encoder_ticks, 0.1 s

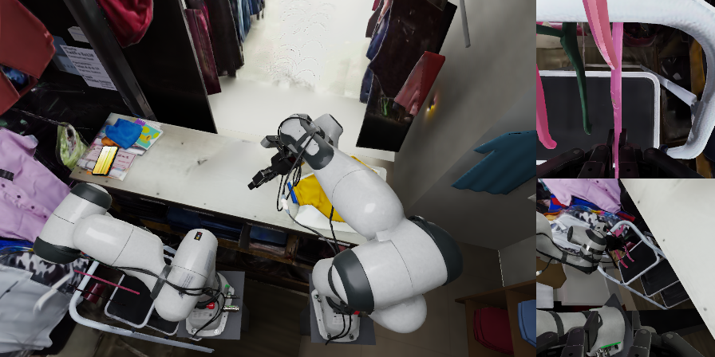R joints 1 -21 18 -146 59 106 -53, 311 72 291, -27 71 -66, 56 -44 -70, 39. L joints 75 53 -12 -136 -30 201 23, 166 665 -179, 6 18 -98, 96 -27 1, 8. Camera -171 -3 1184, 50 3 -87, 3 -100 -1
2057,1804,2256,392,2721,3256,1440,39,2904,2648,1917,505,1708,4330,2313,8

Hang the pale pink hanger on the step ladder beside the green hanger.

2057,1804,2256,392,2721,3256,1440,39,2901,2715,1927,583,1725,4342,2313,0
